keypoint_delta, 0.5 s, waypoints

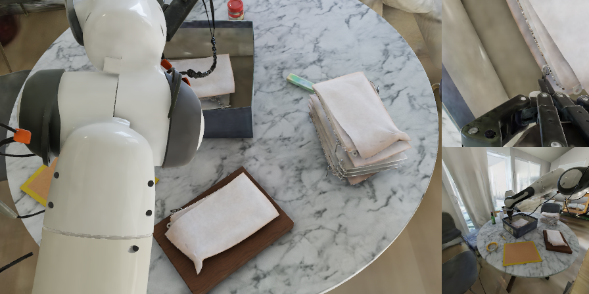R -223 801 812, 3 100 6, -45 7 -89, 1. Camera 869, -7 83 55, 100 9 0

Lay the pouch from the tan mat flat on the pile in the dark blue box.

R501499500504500505499501497
